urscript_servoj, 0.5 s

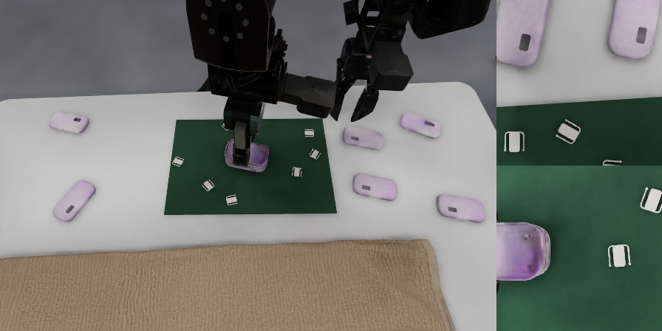R joints -92 -8 109 -82 -87 69 2, 410 -16 46, 0 0 -100, 96 -26 0, 47. L joints -59 62 -82 -119 135 34 69, 336 196 50, 14 -1 -99, -11 -99 0, 29. Camera 715 -23 559, -47 1 -88, 4 100 -1
servoj([-1.6051, -0.1440, 1.9041, -1.4281, -1.5199, 1.2100, 0.0344]) # right
rq_move(127) # right
servoj([-1.0349, 1.0885, -1.4264, -2.0729, 2.3480, 0.6012, 1.2065]) # left
rq_move(176) # left

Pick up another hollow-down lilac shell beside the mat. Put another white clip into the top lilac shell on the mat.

servoj([-1.6050, -0.1440, 1.9040, -1.4287, -1.5203, 1.2101, 0.0352]) # right
rq_move(95) # right
rq_move(177) # left
